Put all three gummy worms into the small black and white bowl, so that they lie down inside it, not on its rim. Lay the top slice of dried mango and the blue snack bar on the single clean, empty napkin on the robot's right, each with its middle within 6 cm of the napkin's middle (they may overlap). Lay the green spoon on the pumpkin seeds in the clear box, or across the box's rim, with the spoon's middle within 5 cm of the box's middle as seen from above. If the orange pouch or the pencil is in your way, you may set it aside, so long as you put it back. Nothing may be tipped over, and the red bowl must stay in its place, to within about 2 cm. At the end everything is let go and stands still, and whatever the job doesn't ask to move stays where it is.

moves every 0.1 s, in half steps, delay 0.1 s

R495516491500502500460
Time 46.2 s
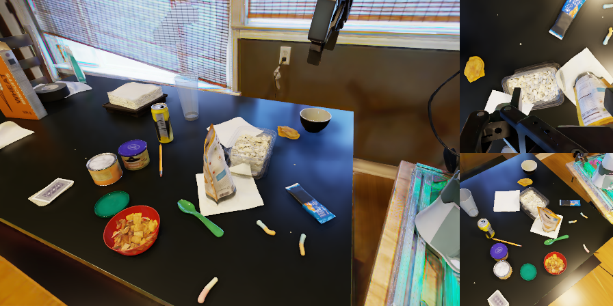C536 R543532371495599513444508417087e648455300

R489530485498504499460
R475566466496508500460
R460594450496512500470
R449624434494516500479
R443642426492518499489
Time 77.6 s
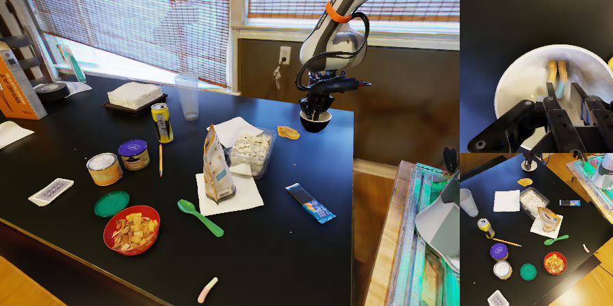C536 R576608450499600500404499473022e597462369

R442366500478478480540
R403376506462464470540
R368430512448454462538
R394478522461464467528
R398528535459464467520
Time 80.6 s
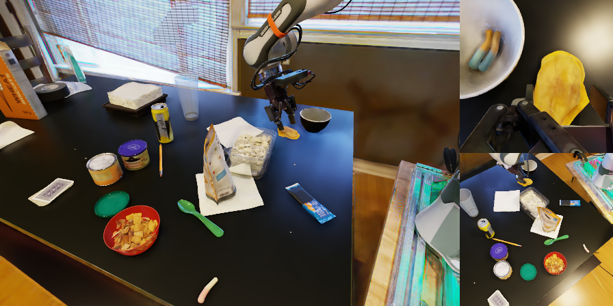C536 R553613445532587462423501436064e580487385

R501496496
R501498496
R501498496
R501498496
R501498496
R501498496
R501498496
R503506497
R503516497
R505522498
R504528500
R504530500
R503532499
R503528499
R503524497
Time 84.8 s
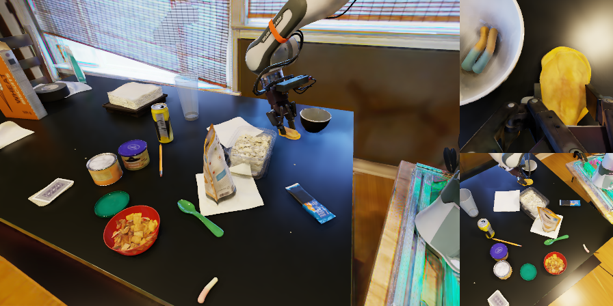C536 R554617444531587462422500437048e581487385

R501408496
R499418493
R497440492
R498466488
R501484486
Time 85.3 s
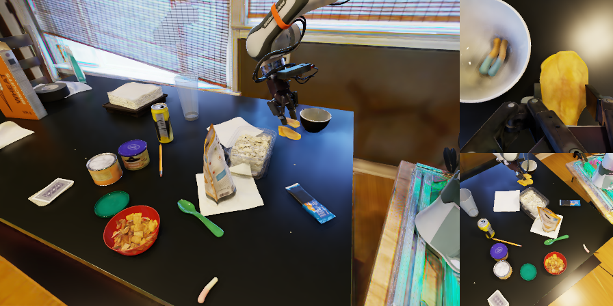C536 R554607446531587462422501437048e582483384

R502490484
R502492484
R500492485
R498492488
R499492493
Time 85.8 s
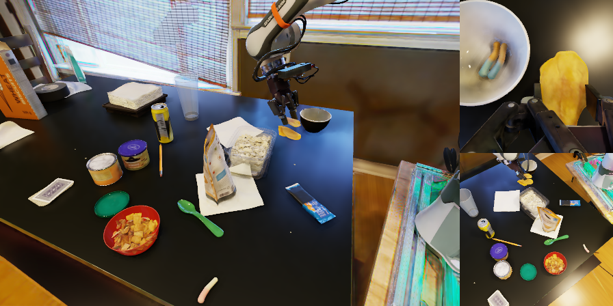C536 R554607444532586461423500437048e582482383

R500492496
R501494498
hold
hold
hold
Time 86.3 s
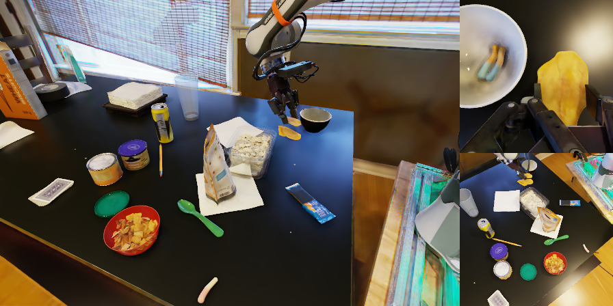C536 R554606444532587461423500436048e582482383

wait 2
R491490512503506499490
R480480522504514500490
R450476551507534503490
R421476578509554504490
R384488587506576507490
R361504591503590508490
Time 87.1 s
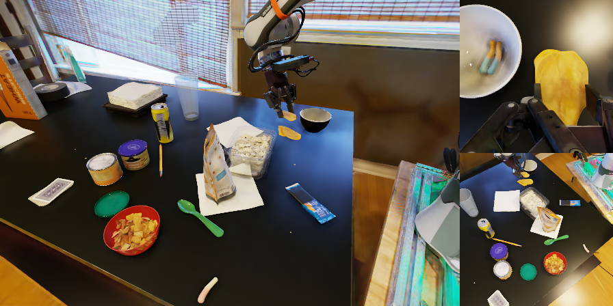C536 R547600450524589461412503453048e582484384

R342522557498596506490
R331530523491598505490
R338550489488590504490
R348564472484580502490
R389584482488556502490
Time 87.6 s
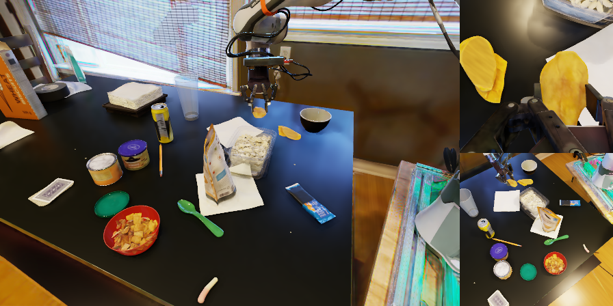C536 R521603452498588453400501506048e578496389

R425600494493538501490
R456592508497524503490
R471578514498516506490
R476548518498514506490
R476524518498512506490
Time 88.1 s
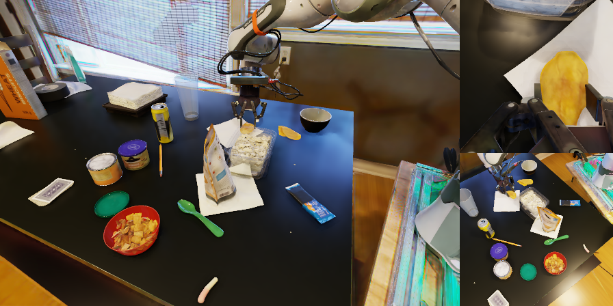C536 R515617449494587451402503518048e575504391

R476510518500512506490
R476506516500510506490
R477508515498510506490
R480508512498510506490
R483510510498508506521
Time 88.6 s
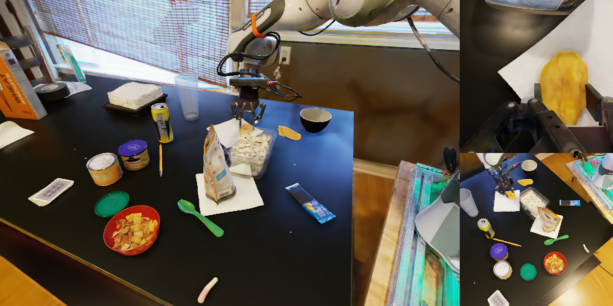C536 R513617450493587452402502520048e575506391

R491510507499506504521
R494506504499504504521
R497502503499502502514
R497500501500500500505
hold
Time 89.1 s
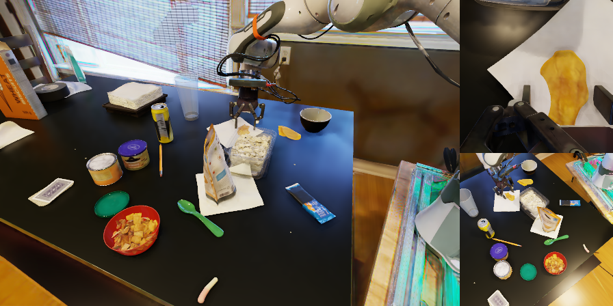C536 R512619451489586451403500523069e576509392

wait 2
R503500497
R503500497
R503500497
R503500497
R503500497
R503500497
R505500498
R505500498
R505500498
R507500499
R507500499
R507500499
R505500498
R503500497
R503498499
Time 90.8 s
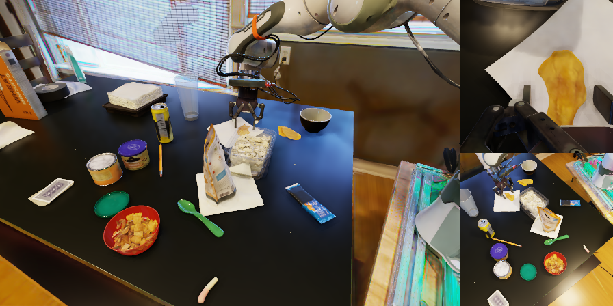C536 R511619451490587451403501522069e576508392

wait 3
R500478500
R500458500
R503414493
R505378487502498501500
R523358449509492504500
R538354410515486506500
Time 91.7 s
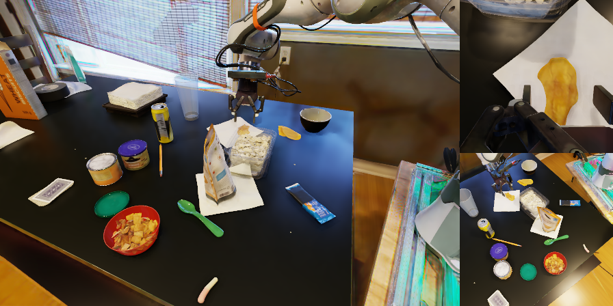C536 R511606451490587452402500521069e577498388

R557382361520476508500
R572412324526470510500
R598466276522464504500
R632532228515462495500
R657586199513460490500
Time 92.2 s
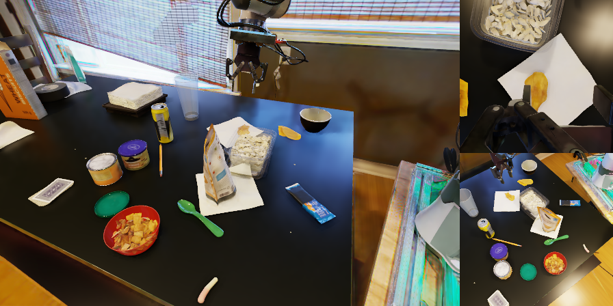C536 R510575441485595472401486505069e585468369

R669610189513458488500
R677608185514458486500
R684598190517458485500
R688590200517458485500
R686580223519460484500
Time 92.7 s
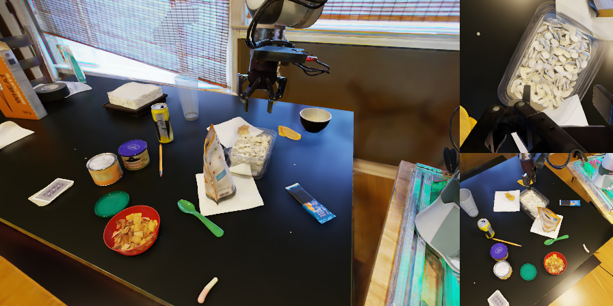C536 R523582400491598483403488479069e597451343

R666576261524462488500
R629556306532462495500
R583556361530466499500
R555566395526474500500
R526576439517484500500
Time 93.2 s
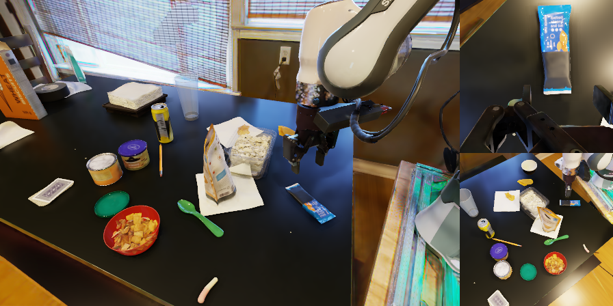C536 R549599359504600494410501456069e607446324

R507586471510490502500
R488576491505496504500
R478568502
R474546505
R469528507496502505500
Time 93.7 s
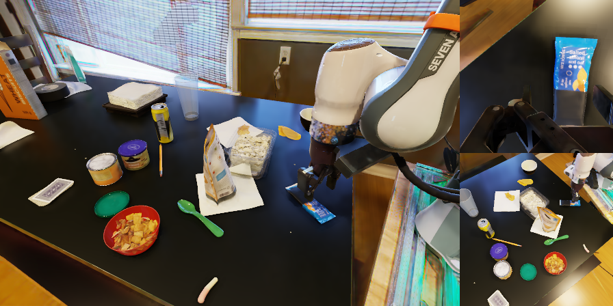C536 R554611354506600500413505452069e600447329

R465512512498502506500
R464502516500502506500
R465498516500502506500
R468498515500502506500
R473500513
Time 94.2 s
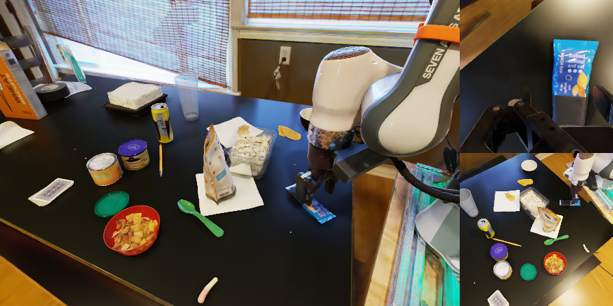C536 R552612354505600499412504452069e596448333

R483502506
R491504501
R496502499
hold
hold
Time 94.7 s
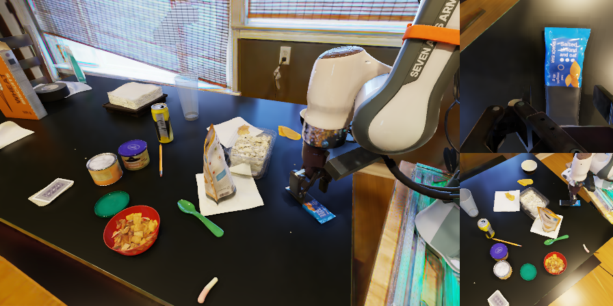C536 R550613355503600498412502453069e595449335

hold
hold
hold
hold
hold
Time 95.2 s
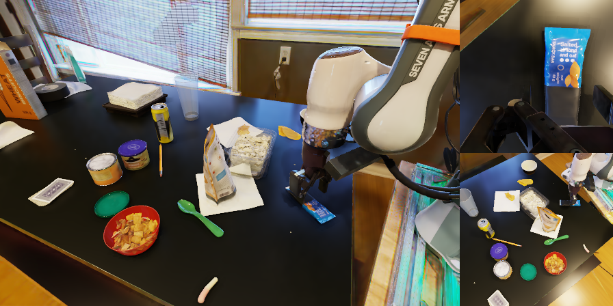C536 R549613355503600498412502452069e595449335

hold
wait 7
R503500497
R505500498
R505500498
R503500497
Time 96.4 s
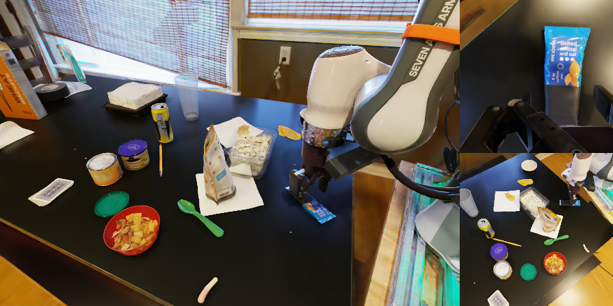C536 R550613355503600499412502452069e595449335

R501510498
R497520497502498501500
R497528497
R494536493
R495538491
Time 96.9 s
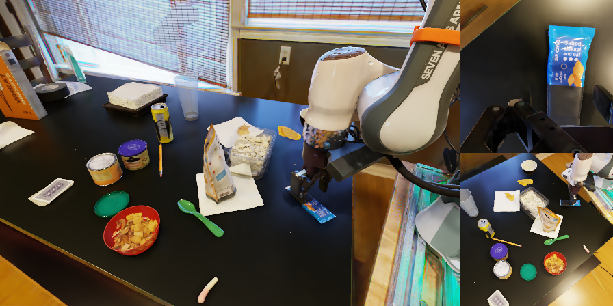C536 R550614356503600501413503451069e595449337

R493536491
R491530494
R488524497
R487520501
R488516502
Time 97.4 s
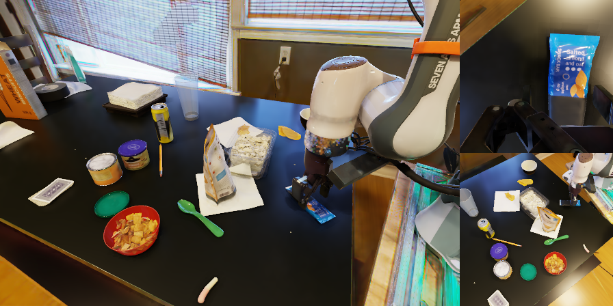C536 R551617354503600500413503451069e591451340

R488516502
R490514503
R491514501
R493510501
R496506500
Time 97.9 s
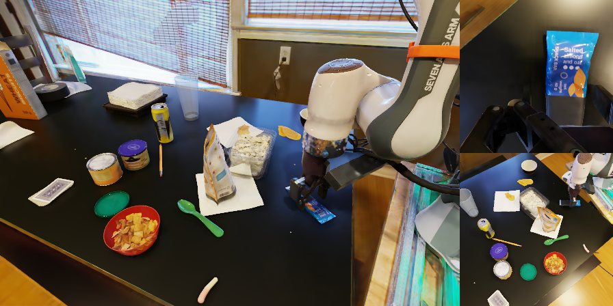C536 R550618354503600500413502452069e589452342

hold
hold
hold
hold
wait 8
R504498500
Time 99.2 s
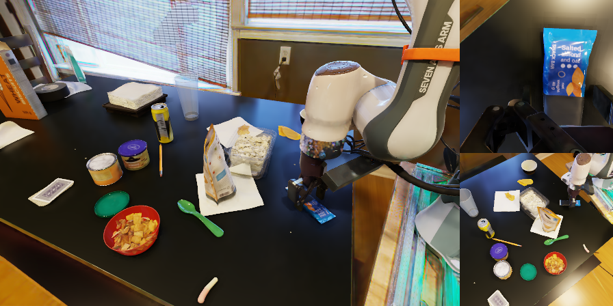C536 R549619355502600499413502452069e588452343

R505500498
R505500498
R504500500
hold
hold
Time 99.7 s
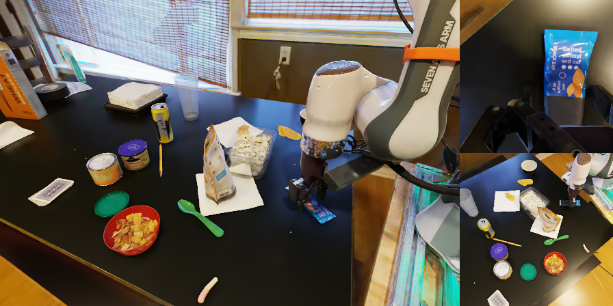C536 R549619354503600499413502452069e588452343

hold
R500500500500498500460
R500500500500498500460
R500500500500498500460
R500500500500500500460
R500500500498500499460
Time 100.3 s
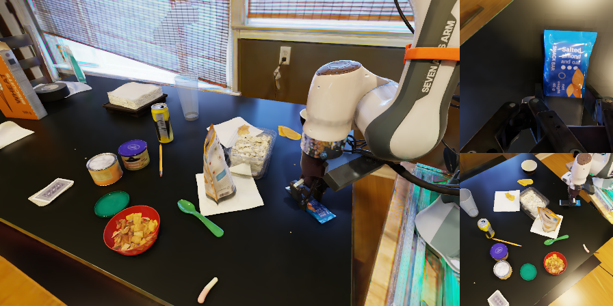C536 R549619354503600499413502451043e589452342

R500500500498500499460
R500480500498500499460
R502462501499500497460
R503434503501500498460
R506412507
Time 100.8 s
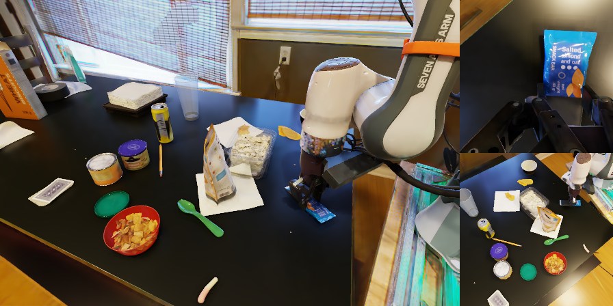C536 R548616354503600497412501452041e592450339

R509426506e573468372
R507446503e556480402
R509468499
R507488494
R503496493
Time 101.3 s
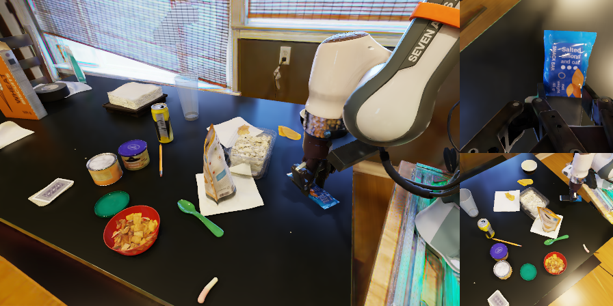C536 R550607356503600500413503451041e601446325

R497500490
R495500491
R494498493
R493498495
R494498498
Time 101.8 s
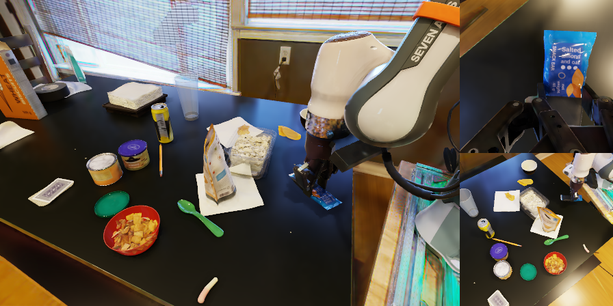C536 R550607355503600500413502451041e601446324

R494498500
R494498500
R496498500
hold
hold
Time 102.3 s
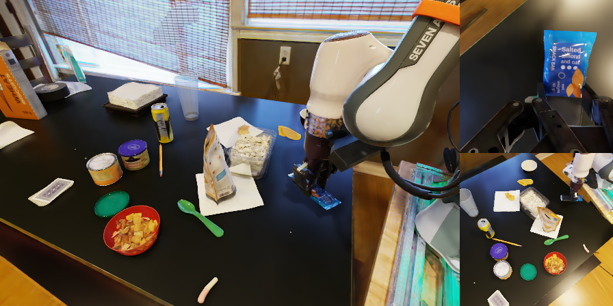C536 R549606354503600499413502451041e602446323

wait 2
R499480502
R499460502
R493412512501502503490
R489374522505504504490
R476344551508508507490
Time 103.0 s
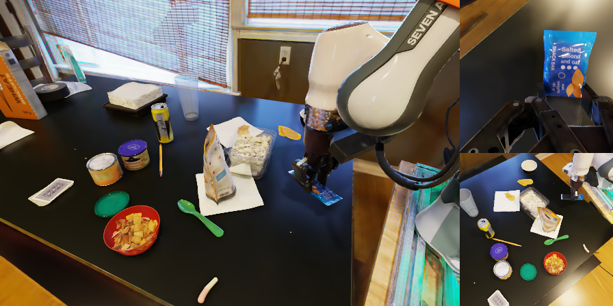C536 R548599355504600496412502452041e608446316

R464328574510514508490
R449350607506522507490
R439380637504528501490
R432430666501534498490
R421470682498540495490
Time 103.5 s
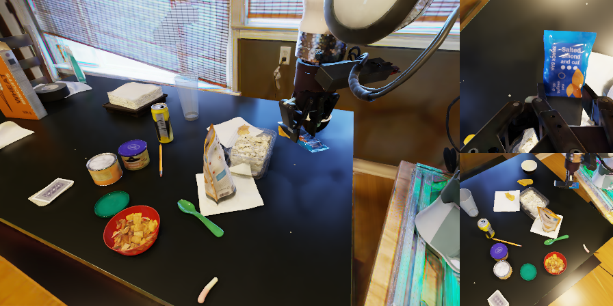C536 R538570371497600502407498463041e618448305

R413504687494542493490
R402524687491542494490
R395532688491542494490
R390534689491542496490
R390532689491542496490
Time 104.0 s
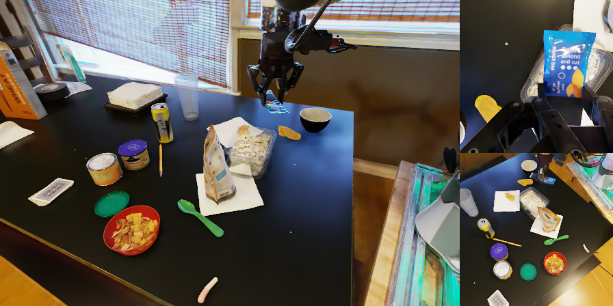C536 R522566403499600501401499486041e603448330

R391532691493544497490
R394532695495544496490
R396534697495544496490
R405572680496540494490
R414610662498536495490
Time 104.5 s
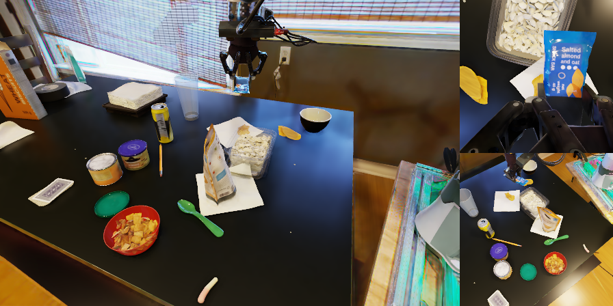C536 R504566434497600498401498510041e591459360

R437666621499526493490
R456706588499518493490
R474718559500512494490
R482714545504510495490
R490686535506508496490
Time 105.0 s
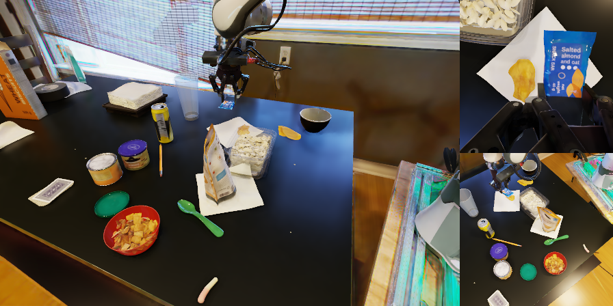C536 R496595447498600494402500520041e580478378

R493658529508506497490
R496622526508504497490
R499594525508504497490
R502566522508504497490
R504548521508504497490
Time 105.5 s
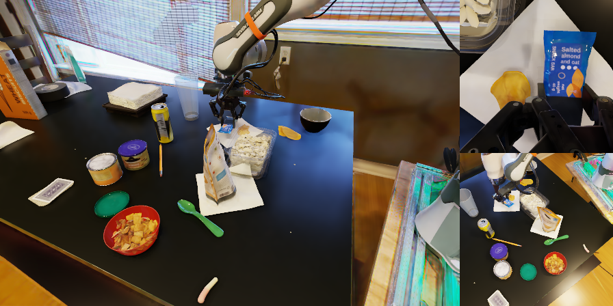C536 R495613448498600494402500521041e575489383

R505538519509504495490
R506534517509504495490e483518500
R509536516509504495490
R506534511506502496490
R503526508505502498525
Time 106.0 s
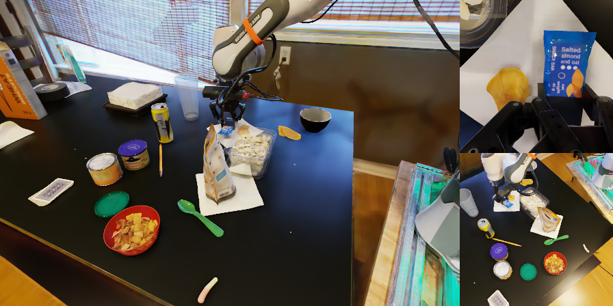C536 R496616450500600497403501523041e574491384

R502512505502500501525
R500502504500500500525
R503500503500500500519
R502498501500500500509
hold
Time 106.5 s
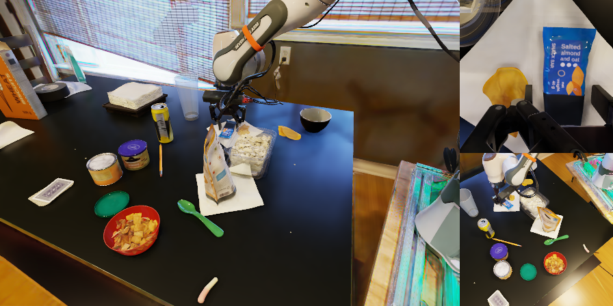C536 R496618451500600498403501523066e573492384

R500496496
R500496496
R500498496
R501498496
R501498498
R501498498
R501498498
R501498498
R501498498
R501498498
R501498498
R501498498
R501498498
R501498498
R501498498
R501498498
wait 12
R501478498
R501458498
R501414496500500500476
R505376493498500499476
R509340484497498501479
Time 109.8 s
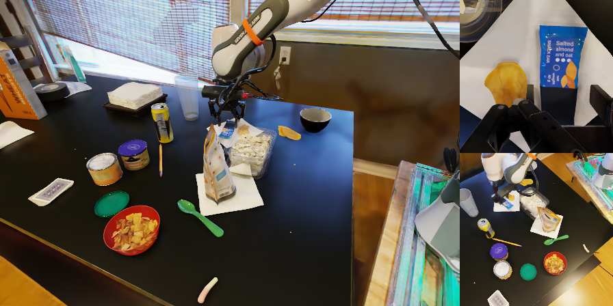C536 R495610451500600500403500522053e575487381

R510318474497496501489
R517314451499492504500
R520318433500488504500
R530344398502478505500
R537366370506472507500
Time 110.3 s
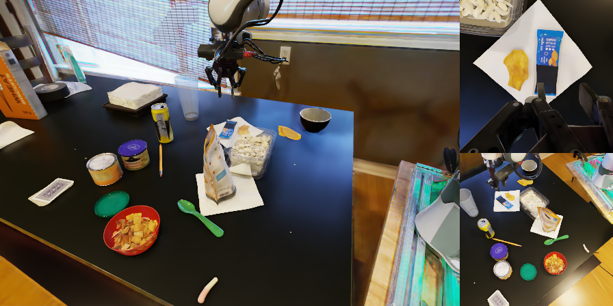C536 R495575445498600502401498516041e582469369

R545412339510466508500
R549446322513460510500
R547476312517458511500
R543490311519456512500
R532494312521456513500
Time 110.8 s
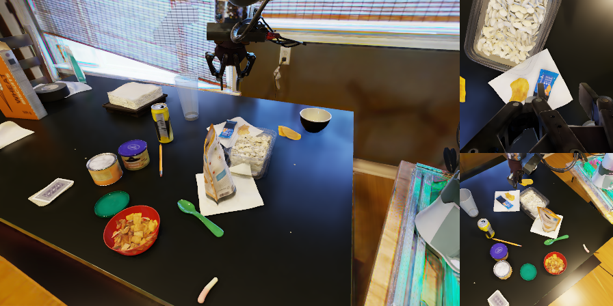C536 R499564412493599507401493489041e594452346

R519492316523456511500
R498486321525456512500
R482482323525456512500
R461480327525456512500
R447480330525456512500
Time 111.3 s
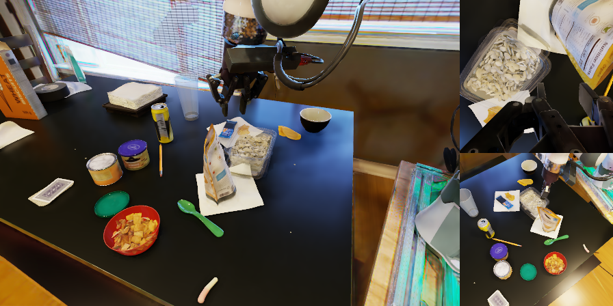C536 R499565376485597518409493459041e602446323

R435480334526456510500
R427482337527458508500
R430530367522466509500e468504515
R437572399516476509500
R448576436505484509500
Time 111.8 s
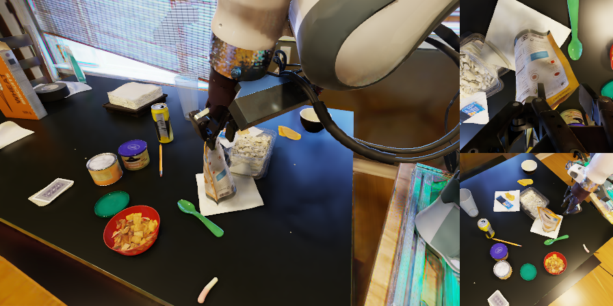C536 R492568347478592532423503436041e604447316

R452598459493492506500
R449580477488496508500
R444600480488498508500
R440578478488500508500
R439600480488500508500
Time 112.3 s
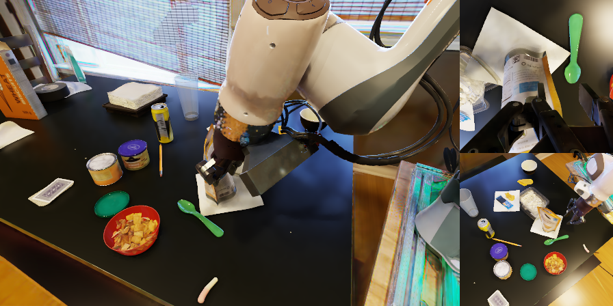C536 R493587343476591533427505432041e592450330

R442620483489502506500
R445626487491502505500
R447626487492504503500
R447602492494504504500
R446578496495506507500
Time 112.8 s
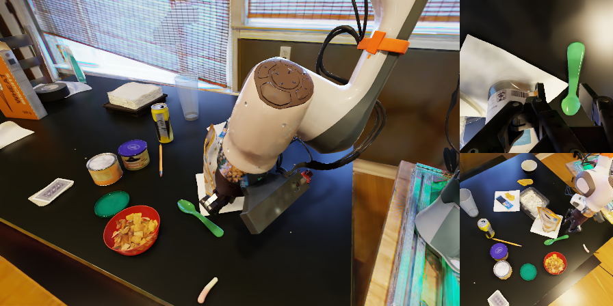C536 R492607341475592529428503431041e578458346

R447546498497506507500
R450522502498504506500
R454508503500504506500
R457502505500504506500
R462502504500504506500
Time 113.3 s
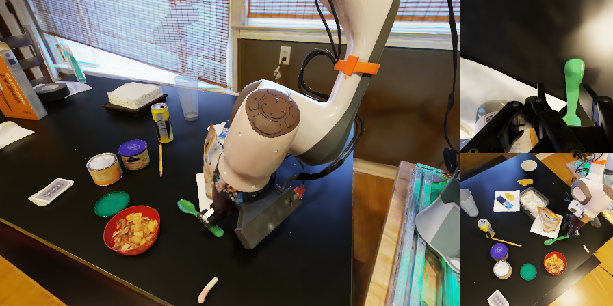C536 R490613340475593528427501432041e572464351

R462502504500504506500
R469504503
R478506500
R489506500
R496504500
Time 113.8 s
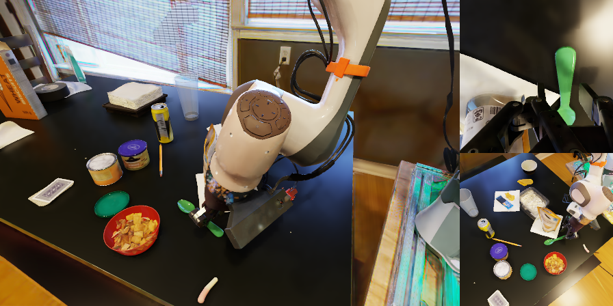C536 R486613340473592529426499433041e570465351

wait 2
R504496500
R504496500
R504496500
R504496500
R504496500
R504496500
R504496500
R504496500
R504496500
R504496500
R504496500
R502496501
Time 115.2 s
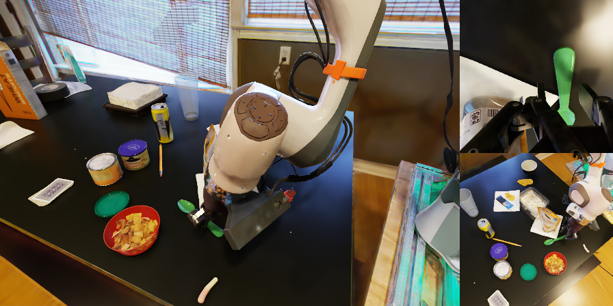C536 R486613340473592529426499433041e569466352

hold
hold
hold
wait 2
R495510496502492501500
R491520496505486504500
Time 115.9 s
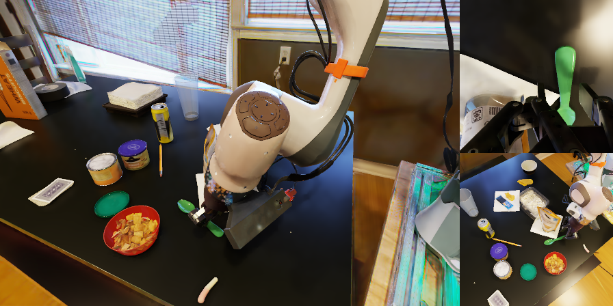C536 R486613341473592529426499432041e570466352

R490528494505484504500
R490536494506486502500
R493538495502490501500
R494536498
R495530502
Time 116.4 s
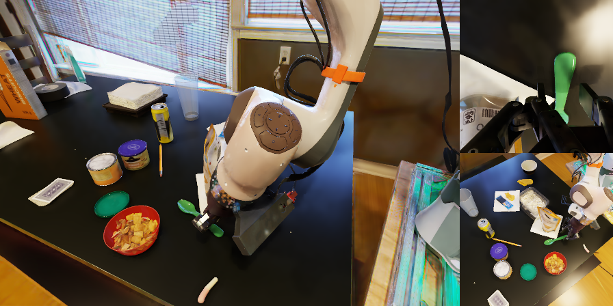C536 R486615339468590529433500426041e568467352

R495526502
R493520501
R491518501
R491516501
R490516503
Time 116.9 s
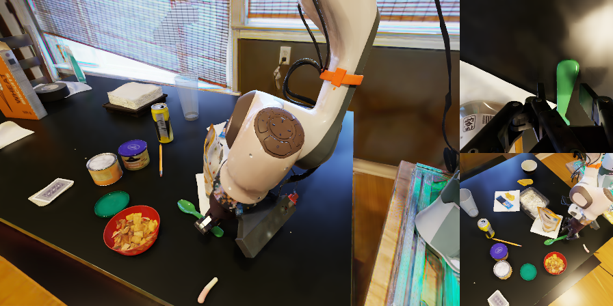C536 R486616339468590529433500426041e568468353

R490516503
R490516503
R490516503
R491512501
R492508499
R496504500
hold
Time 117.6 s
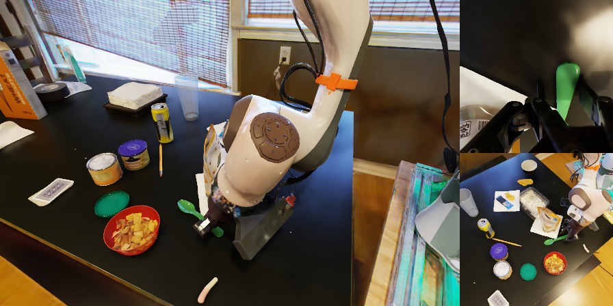C536 R485619339468590529433500426041e566469353

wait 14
R502496501
R502494501
R502496501500500500460
R502496501500500500460
R503498499501500498461
